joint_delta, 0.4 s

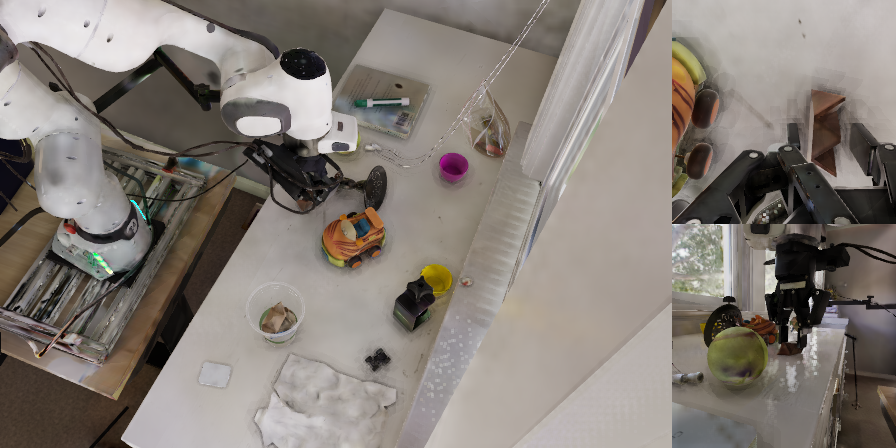R joints 32 -16 -12 -146 -5 131 -39, 402 149 25, 0 0 -100, -90 43 0, 43. Camera 679 -485 1009, -18 50 -85, 94 33 0

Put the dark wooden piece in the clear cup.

R499507501492504515513460
